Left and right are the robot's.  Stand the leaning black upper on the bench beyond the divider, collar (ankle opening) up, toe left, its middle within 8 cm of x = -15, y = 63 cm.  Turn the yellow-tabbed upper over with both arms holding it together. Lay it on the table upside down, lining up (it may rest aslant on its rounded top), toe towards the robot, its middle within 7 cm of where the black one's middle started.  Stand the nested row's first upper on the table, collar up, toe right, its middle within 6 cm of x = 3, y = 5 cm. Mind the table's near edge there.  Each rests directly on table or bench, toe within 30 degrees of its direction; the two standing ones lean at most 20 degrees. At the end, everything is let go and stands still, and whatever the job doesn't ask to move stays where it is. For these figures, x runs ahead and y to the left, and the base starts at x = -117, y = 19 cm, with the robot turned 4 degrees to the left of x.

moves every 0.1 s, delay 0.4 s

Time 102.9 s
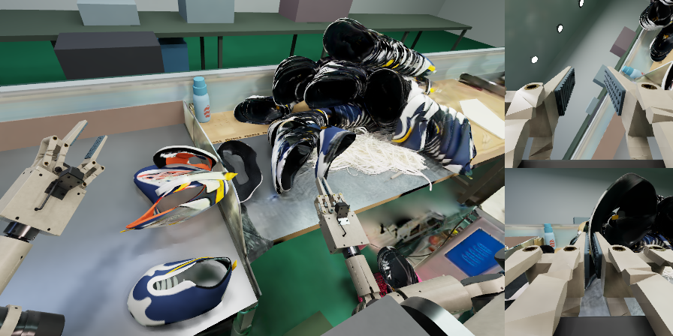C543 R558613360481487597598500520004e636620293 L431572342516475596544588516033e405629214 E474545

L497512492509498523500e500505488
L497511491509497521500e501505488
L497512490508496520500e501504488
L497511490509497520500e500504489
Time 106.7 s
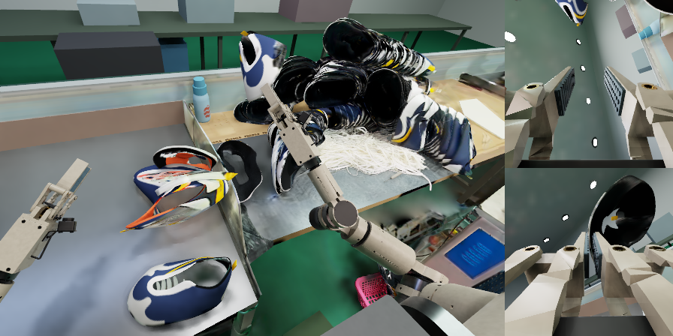C543 R514558377447453571546554570004e608627299 L427584331532463587460578548033e406634200 E474545

R496504502496497503497e498500500
R492507502491494506497e495501500
R488509502487491509497e493501500
R484511503484488512497e491501500
R480513502480486515497e489501499
R477514500477484517497e487501499
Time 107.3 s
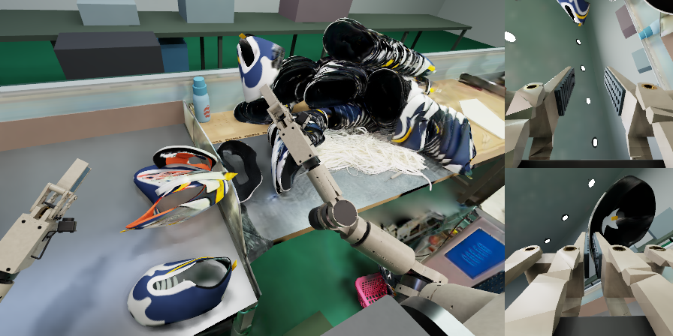C543 R512560378446456572540562568004e607627299 L427584331532463587460578548033e406634200 E474545

R473515496475482518497e487501499
R471515494473482519497e486501499
R468513490471481521497e484501498
R466511486470480522497e484500498
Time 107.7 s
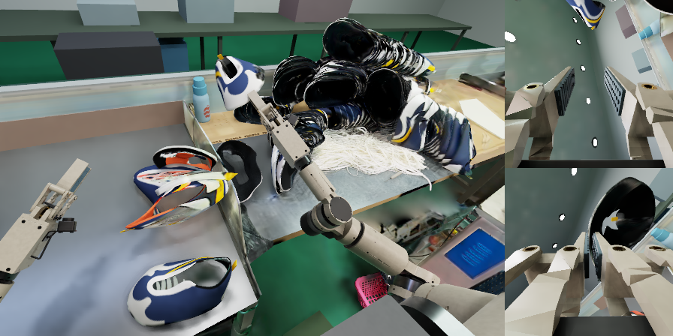C543 R503566378439465571509586550004e602628299 L427584331532463587460578548033e406634200 E474545

R465509483469479522497e484500498
R466506480468479521497e483500498
R467502477468480521497e483499497
R468499475469480521497e484499497
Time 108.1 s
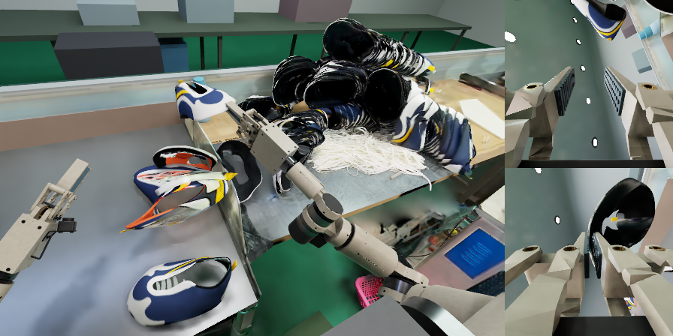C543 R489573374428475564470595503004e595628298 L427584331532463587460578548033e406634200 E474545

R470497475469481520497e485498498
R473494475470482518497e485498498
R476493476473483516497e486498497
R480492478475484515497e488498497
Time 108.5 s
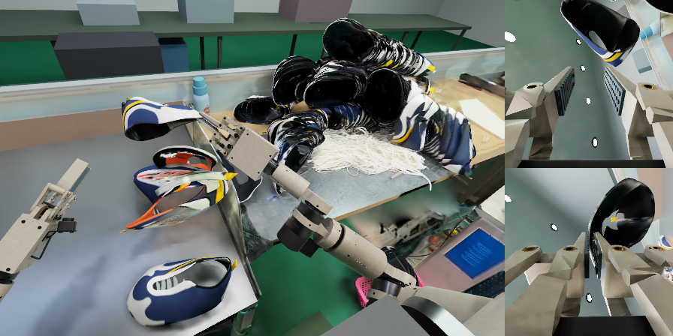C543 R474574364416478550450568446004e588628297 L427584331532463587460578548033e406634200 E474545

R483491480477486513497e489498498
R486492483481488511497e491498498
R489493486485491508497e493499498
R493495490489494505497e494499499
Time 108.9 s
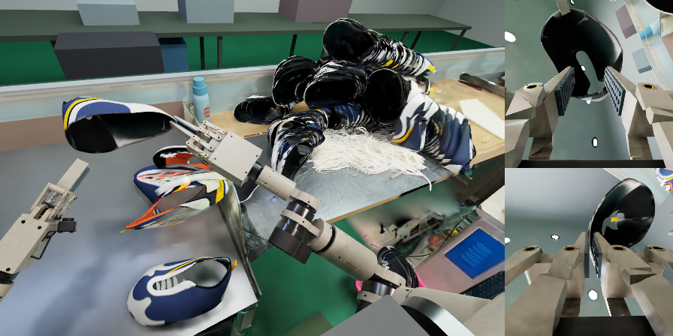C543 R463572353411474537457523412004e582627296 L427584331532463587460578548033e406634200 E474545

R496496494494496504497e497499499
R498499498498498501497e499500500
hold
hold
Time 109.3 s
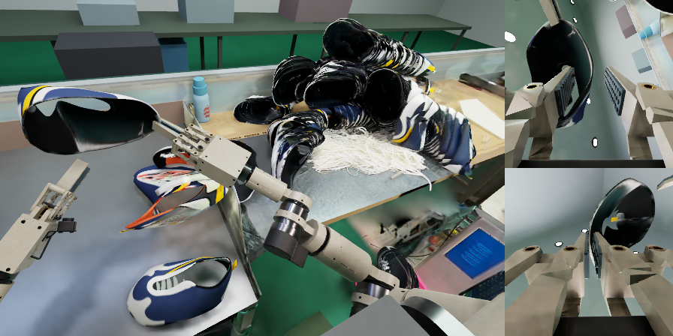C543 R459568347409470530470494405004e579626295 L427584331532463587460578548033e406634200 E474545

hold
hold
hold
hold
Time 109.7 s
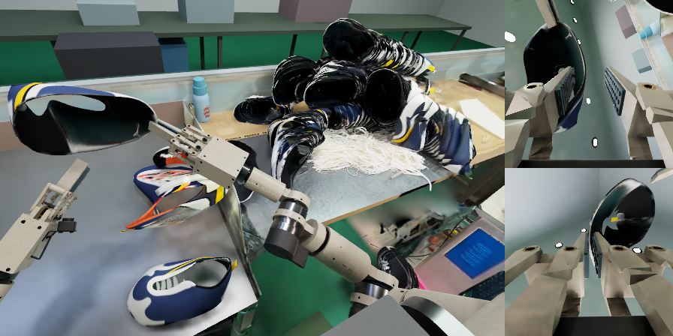C543 R458568347409471529471493404004e578626295 L427584331532463587460578548033e406634200 E474545

L502493510e501497510
L507481528500498501500e503489529
L508478530e503487531
L505487513e501494515
L501497502
